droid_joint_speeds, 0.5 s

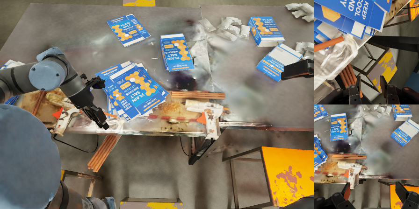R joints -71 -54 -113 -78 82 16, 371 -362 405, 45 0 -89, 0 -100 -1, 87. L joints -72 -99 -115 -91 75 60, 372 210 96, -45 -43 -78, -45 -65 61, 42. Camera 77 10 770, 50 -2 -86, -1 -100 1

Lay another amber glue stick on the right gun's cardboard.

[0.00, 0.00, 0.00, 0.00, 0.00, 0.00, 0.00, 0.48, -0.14, -0.22, 0.08, 0.12, 0.01, 0.52]
